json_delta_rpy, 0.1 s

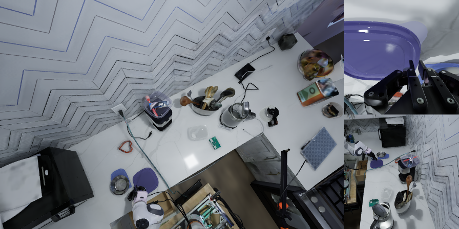R 473 175 25, 53 -2 -85, 9 100 3, 15. Camera 426 -112 1348, 24 -18 -95, -60 -80 0

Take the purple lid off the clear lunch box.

{"arm": {"position": {"x": 0.4, "y": -0.1, "z": 0.0}, "grip": 0.00}}
